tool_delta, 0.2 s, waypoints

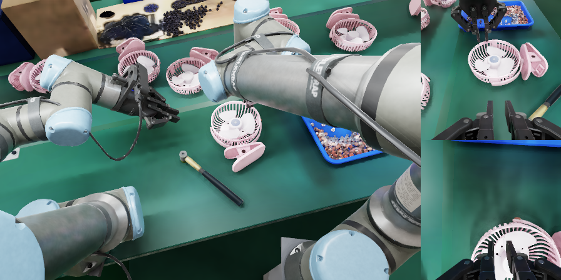R 76 632 525, 6 100 0, 30 -2 -95, 20. L -142 584 445, 69 71 13, 19 0 -98, 19. Camera 738, -6 85 52, 100 7 0

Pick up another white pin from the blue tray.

R592507526500497495501 L500500500500500500501
